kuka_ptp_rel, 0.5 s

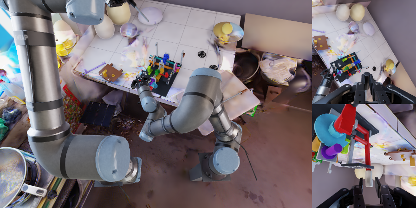R joints -25 -122 -119 28 44 -161, 558 119 166, 89 22 -39, -29 95 -11, 29. L joints -95 -88 -50 -96 82 315, 493 95 714, 58 -19 -79, 43 -75 50, 13. Camera -122 18 1068, 47 0 -89, -4 -100 -2

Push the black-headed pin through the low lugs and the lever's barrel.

R: PTP_REL {A1 -0.76, A2 -1.87, A3 1.59, A4 1.25, A5 0.34, A6 -1.96}
R: GRIP(29.4)
L: GRIP(0.2)
